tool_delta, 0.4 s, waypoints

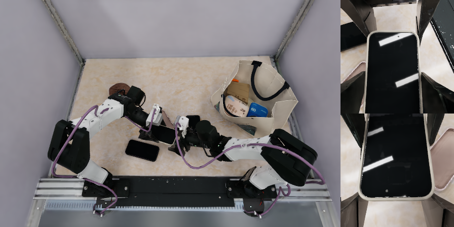R -19 860 347, -89 35 29, 34 11 93, 69. L -70 821 371, 83 47 -31, -35 0 -94, 75. Camera 955, -3 87 49, 100 4 0

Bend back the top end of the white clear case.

R524501501496510488490 L500500499500500499484
